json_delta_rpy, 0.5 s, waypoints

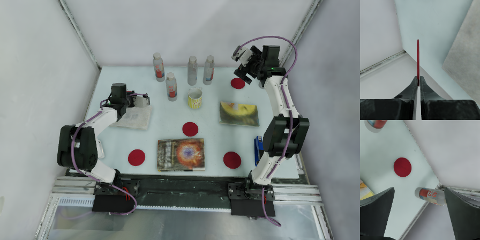R 523 -303 256, 80 29 -53, 60 -53 60, 87. L 436 316 140, 79 2 -61, -61 -2 -79, 4. Camera -175 -24 950, 50 5 -86, 4 -100 -3

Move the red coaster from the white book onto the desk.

{"right": {"grip": 1.00}, "left": {"position": {"x": 159.0, "y": 5.9, "z": -63.8}, "rotation": {"roll": -0.7, "pitch": 2.3, "yaw": 0.2}, "grip": 0.00}}
